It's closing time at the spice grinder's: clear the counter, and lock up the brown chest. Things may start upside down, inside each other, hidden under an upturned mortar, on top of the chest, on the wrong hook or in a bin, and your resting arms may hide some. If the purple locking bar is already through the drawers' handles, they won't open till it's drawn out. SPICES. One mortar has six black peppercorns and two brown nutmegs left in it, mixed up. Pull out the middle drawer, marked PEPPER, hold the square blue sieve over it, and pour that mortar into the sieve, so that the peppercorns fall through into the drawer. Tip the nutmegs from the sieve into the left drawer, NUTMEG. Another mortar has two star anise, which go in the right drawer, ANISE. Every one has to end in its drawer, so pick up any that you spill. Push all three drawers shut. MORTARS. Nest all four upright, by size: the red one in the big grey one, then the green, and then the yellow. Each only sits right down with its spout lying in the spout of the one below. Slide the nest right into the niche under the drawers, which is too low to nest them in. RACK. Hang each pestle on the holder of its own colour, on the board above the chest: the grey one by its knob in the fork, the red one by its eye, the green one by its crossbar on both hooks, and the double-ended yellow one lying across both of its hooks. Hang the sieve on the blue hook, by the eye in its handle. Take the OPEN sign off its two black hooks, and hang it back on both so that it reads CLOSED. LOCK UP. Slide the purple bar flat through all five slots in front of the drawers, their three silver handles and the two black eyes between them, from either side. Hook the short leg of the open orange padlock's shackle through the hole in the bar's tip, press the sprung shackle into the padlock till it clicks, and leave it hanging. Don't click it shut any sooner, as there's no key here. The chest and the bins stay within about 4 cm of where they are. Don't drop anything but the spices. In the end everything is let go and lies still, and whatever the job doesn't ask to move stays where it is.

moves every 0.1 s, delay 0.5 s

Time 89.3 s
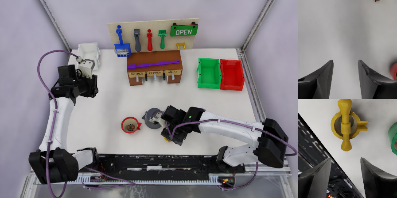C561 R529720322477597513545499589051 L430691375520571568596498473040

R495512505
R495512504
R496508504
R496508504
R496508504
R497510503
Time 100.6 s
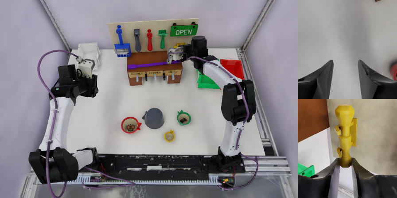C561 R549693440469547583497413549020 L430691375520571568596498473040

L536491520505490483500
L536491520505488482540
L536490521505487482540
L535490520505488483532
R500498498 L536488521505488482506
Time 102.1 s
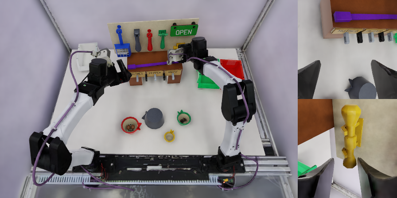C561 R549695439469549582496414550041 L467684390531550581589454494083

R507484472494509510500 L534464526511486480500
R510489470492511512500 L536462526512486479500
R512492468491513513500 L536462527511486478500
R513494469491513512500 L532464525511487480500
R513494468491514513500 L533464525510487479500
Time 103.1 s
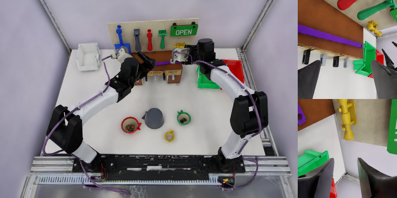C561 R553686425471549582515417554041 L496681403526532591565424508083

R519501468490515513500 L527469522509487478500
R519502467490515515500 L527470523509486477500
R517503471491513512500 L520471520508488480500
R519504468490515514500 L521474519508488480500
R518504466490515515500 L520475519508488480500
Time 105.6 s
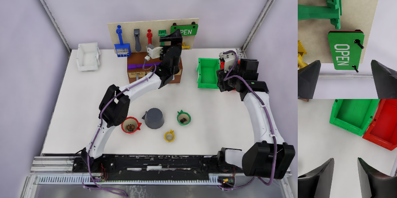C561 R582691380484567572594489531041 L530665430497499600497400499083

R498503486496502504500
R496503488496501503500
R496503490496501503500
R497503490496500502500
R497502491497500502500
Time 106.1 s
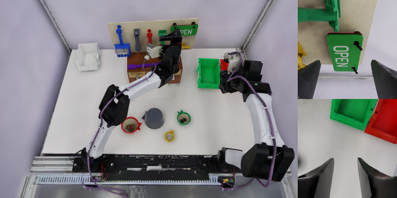C561 R584691376484569571596495526041 L529664431496500600498400499083

R498502492497500501500
R498500495
R499501497
hold
hold
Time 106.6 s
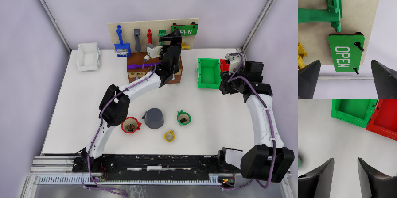C561 R583691375483570570597498525041 L529665431496500600498400500083

hold
R500499502
hold
R501499501
R501499501
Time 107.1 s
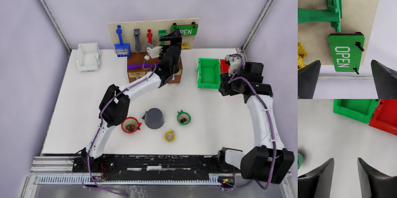C561 R583692373483571568597500525041 L529665431496500600498400500083

R501499501
R501499501
R501499501
R501499501 L499499507
R500499501 L499499514
L500499515
L498504517
R501499501 L497509516498500503500
R501499501 L499509515498501503500
L500508514498502502500
L501507513498502502500
L501506512498502502500
L501506512498502502500
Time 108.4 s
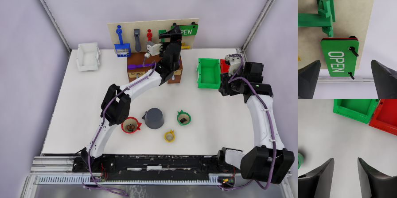C561 R583692373483571568597500525041 L529662434494498600496400498083

L502508510498503502500
L502508507498503502500
L502508505498503502500
L502507504498502501500
L502506503
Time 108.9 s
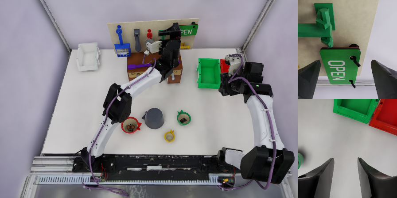C561 R583692373483571568597500525041 L528663439493498600497400498083

L502506503
L501506503
L500504503
L500502502
hold
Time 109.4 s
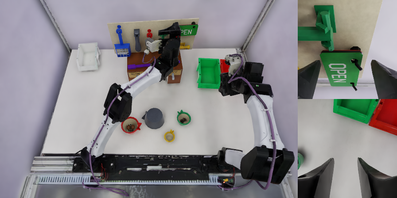C561 R583692373483571568597500525041 L528663440494499600498400498083

L500498499
L500498499
L500498499
L500498499
L500498499
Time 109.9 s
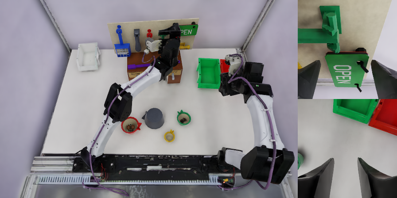C561 R583692373483571568597499525041 L528665441495500600499400500083

hold
L500498499
L500498499
L500498499501500500465
L500498499501500500465
L500499499501500500476
L500502499500500501486
L500502499500500501486
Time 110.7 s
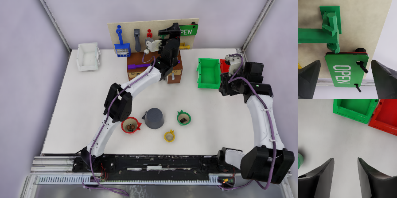C561 R583692373483571568597499525041 L528665441495500600498400500083

L500502499500500501486
L500501498
L500498497
L500497495
L499496492
L498496491
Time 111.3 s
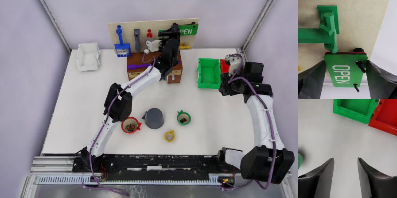C561 R583692373483571568597499525041 L528664441495499600498400499064

L498494490
L499493488
L499493489
L499493491
L499493493
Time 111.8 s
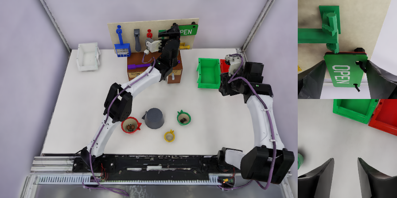C561 R583692373483571568597499525041 L528665441495498600497400498064

L499494493
L499493493
L499494493
L499494494
L499495495
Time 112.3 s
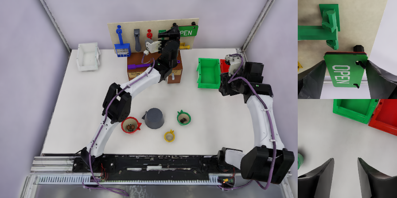C561 R583692373483571568597499525041 L528665439496499600498400499064

L499496497
L499498500
hold
hold
hold
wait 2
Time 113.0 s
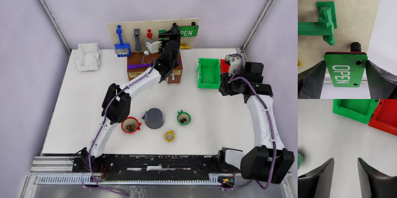C561 R583692373483571568597499525041 L528663437495500600499400499064

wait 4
L500497497
L500495494
L500495490
L500495487
L501496484
L502496483
R491497499506495499540 L494494477502505499490
R482494498512490497540 L486489471503511497490
R474492497517486495531 L479484468505516496490
R467495494518482494505 L480471468508520493490
R465498496518480494500 L481469471510521491490
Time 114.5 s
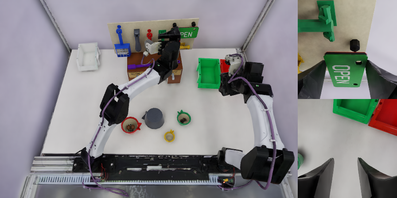C561 R583692373483571568597499525041 L528663434496501600500400501064

R467499498518480494500 L482476474509521492490
R467500499519480494500 L485484474508521494490
R466498498519480494500 L489488473508522495490
R465496498520480494500 L490488472508522496490
R465495498520480494500 L490487471508522495490
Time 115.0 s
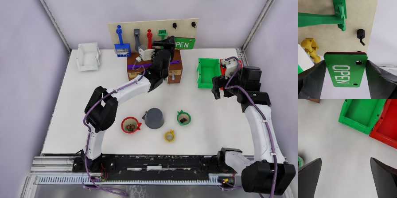C561 R577688372478560577593490534083 L521665422509504599503400504064

R466496498520480493500 L490486471509522495490
R466497498520480493500 L490486471509522496490
R466497497520480493500 L490488471509522496490
R466497497521480493500 L491489471509521496490
R466497496521480493500 L491491471508521497490
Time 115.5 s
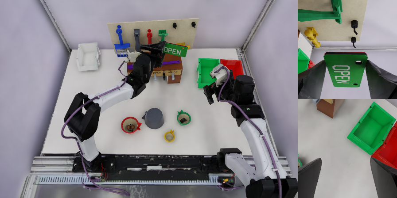C561 R567685371464543583583474549083 L512663412531501595501400501064

R466496495521480493500 L492492471508521497490
R466496495521480493500 L492493472508521497490
R466495494522480493500 L492494472509520497490
R465496493522480493500 L493495473508520498490
R465497493521480493500 L493495472508520498490
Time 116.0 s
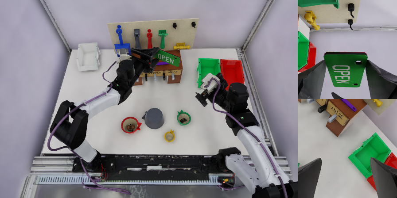C561 R557683370450528582570457557083 L506663403549498587499400498064

R465499493521480492500 L493495473508520498490
R466500493521480492500 L492496473508519498490
R466503492520480492500 L493498474508519499490
R466502491520480492500 L493499475507519499490
R465501490521480492500 L493499476507518499490
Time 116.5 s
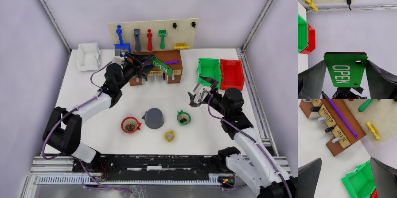C561 R545678369433510573552435556083 L500664394567495574497400496064

R466501488521480492500 L492499476507518499490
R466501487522480493500 L492500477507518500490
R467501487521480493500 L492501478506517500490
R467500487522480493500 L493501479506517500490
R467498487522480493500 L493504480505517500490
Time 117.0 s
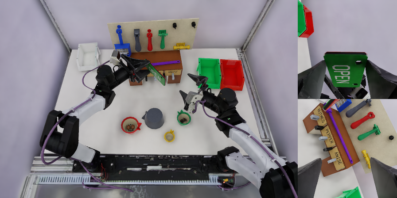C561 R534675369419500558534419548083 L496664386580492560496400492064

R466493487523480493500 L493505482504516501490
R466488488524479494500 L493507484503515501490
R466487487524479494500 L494509487502515502490
R467491487523479494500 L494510489502515502490
R469495486521481493500 L494510493501513502490
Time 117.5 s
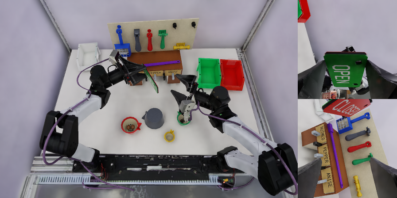C561 R523675368408496538518407533083 L493664380589490544495401487064

R472498486518482493500 L494507495501512502490
R480503488512487494500 L496504498502509501490
R482508490508488494500 L497501500502508501490
R484513491506489494500 L497500503502507501490
R485513492503491494500 L497500505502505501490
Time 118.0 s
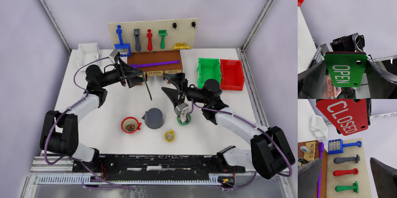C561 R511670367401495516506401509083 L490664374595490528495401484064

R486513492502491495500 L497501506501504501490
R487512491502492495500 L497503506501504501490
R487512492502492495500 L498503507500504501490
R487512493501492494500 L497503508500503501490
R487512493501492494500 L497503508500503501490
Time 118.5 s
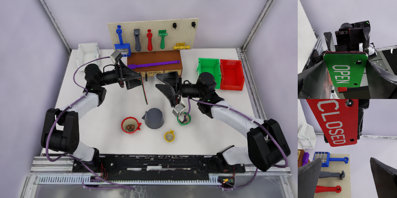C561 R505666366400498501502401489083 L489665371598492518495402483064

R488513493500492495500 L497504508
R490515493498494495500 L498504508
R493517492496495496500 L499505509
R494515493496496496500 L499505509
R495513493496496497500 L499505510
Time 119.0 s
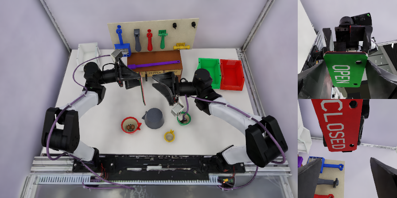C561 R502665365400500495501402482083 L489665370599492513495402482064

R495513494495497497500 L499504509
R495513494495497497500 L499502505
R496512495495497497500
R498510497496498498500
R500506499
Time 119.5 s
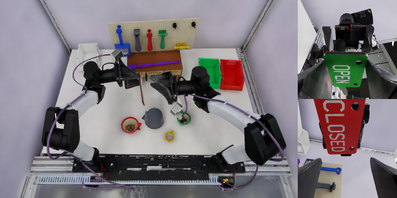C561 R500665365400502492500403477083 L488665370599493511495402482064

R500502499
hold
hold
hold
R492502497500499499500
